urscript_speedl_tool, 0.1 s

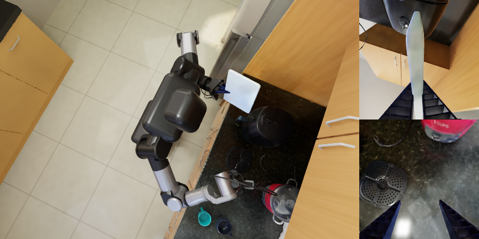R 329 1223 -134, 49 87 -2, -5 0 -100, 75. L 294 1153 389, 73 -45 -51, 64 19 75, 14. Camera 1353, 0 98 19, 100 0 0

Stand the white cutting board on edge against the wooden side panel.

speedl(in_tool([0.000, 0.000, 0.000, 0.00, 0.00, 0.00]), a=5) # right
rq_move(71) # right
speedl(in_tool([0.192, 0.379, 0.022, -0.43, 0.50, 0.32]), a=5) # left
rq_move(255) # left
